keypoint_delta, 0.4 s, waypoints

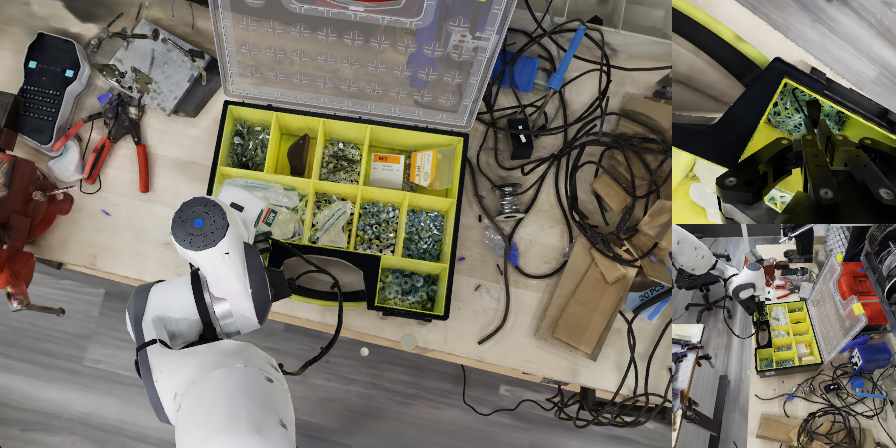R -163 1186 181, 0 100 0, -94 0 -34, 10. Camera 1247, 0 98 21, 100 0 0

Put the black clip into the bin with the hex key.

R500480501515499505487500495
